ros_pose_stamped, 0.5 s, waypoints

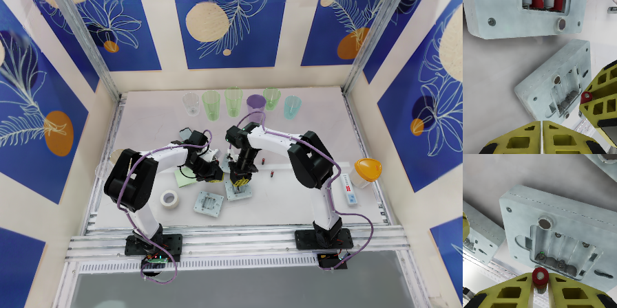R 209 -3 58, -42 27 -87, 23 -89 -39, 9. L 231 61 58, -15 -65 -75, -15 -73 66, 0. Camera -203 24 971, 52 -1 -86, -3 -100 -1
right_pose: {position: {x: 0.2088, y: -0.0026, z: 0.0584}, orientation: {x: -0.954, y: -0.153, z: 0.192, w: 0.173}}
right_gripper: {position: 0.0090}
left_pose: {position: {x: 0.2309, y: 0.0611, z: 0.0585}, orientation: {x: 0.930, y: -0.098, z: -0.042, w: 0.351}}
left_gripper: {position: 0.0000}

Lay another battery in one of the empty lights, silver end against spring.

right_pose: {position: {x: 0.2093, y: 0.0073, z: 0.0441}, orientation: {x: -0.953, y: -0.152, z: 0.189, w: 0.179}}
right_gripper: {position: 0.0000}
left_pose: {position: {x: 0.2308, y: 0.0610, z: 0.0583}, orientation: {x: 0.930, y: -0.098, z: -0.042, w: 0.351}}
